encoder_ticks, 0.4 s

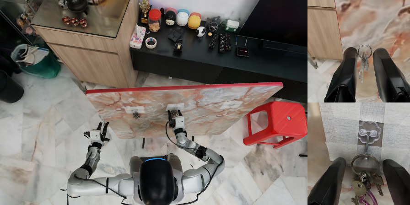R joints -28 -54 50 -24 60 -1 -49, 349 -114 450, 96 12 -26, 12 -99 -1, 42. L joints -21 105 -73 -18 -89 -43 2, 303 277 458, 95 -14 -29, -15 -99 1, 17. Camera 53 17 1440, 35 -2 -94, -5 -100 0
1726,1437,2622,1776,2733,2035,1493,42,1810,3248,1214,1842,1032,1564,2075,17

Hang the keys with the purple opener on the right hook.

1714,1444,2620,1793,2737,2044,1499,33,1810,3248,1214,1842,1032,1564,2075,2
